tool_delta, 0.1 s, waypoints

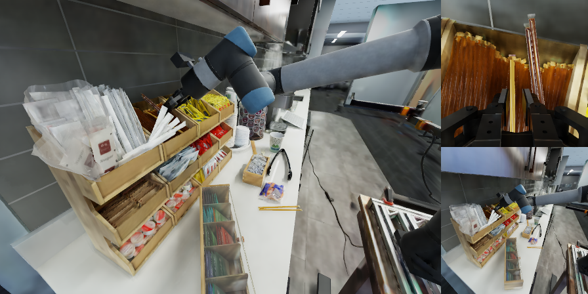R -167 145 498, -77 63 12, 16 0 99, 16. Camera 504, 1 47 88, 100 -2 0

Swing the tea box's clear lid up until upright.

R498500474500501500500
